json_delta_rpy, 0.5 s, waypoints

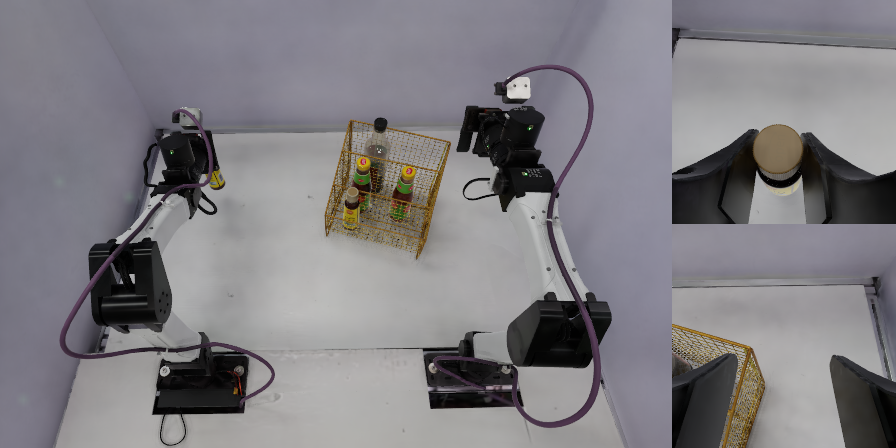R 436 -322 325, 96 -4 -28, -4 -100 1, 68. L 498 326 200, 95 6 -30, 6 -100 -1, 28. Camera -168 2 950, 51 -1 -86, -1 -100 0

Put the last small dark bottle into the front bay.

{"right": {"position": {"x": 0.1, "y": 0.1, "z": 0.1}}, "left": {"position": {"x": -78.3, "y": -179.1, "z": 126.6}, "rotation": {"roll": 0.2, "pitch": -0.4, "yaw": -14.2}, "grip": 0.00}}
